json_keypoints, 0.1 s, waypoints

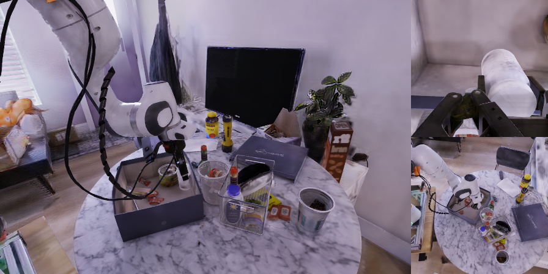R 539 40 114, 13 -8 -99, 52 86 0, 53. Camera 140 -434 571, 67 59 -45, 65 -76 -4
{"arm": {"points": [523.5, 49.8, 232.8, 520.4, 8.9, 114.3, 557.8, 71.1, 114.1]}}

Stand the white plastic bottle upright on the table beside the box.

{"arm": {"points": [497.6, 37.6, 301.7, 502.3, 14.9, 182.8, 519.3, 43.7, 182.7]}}
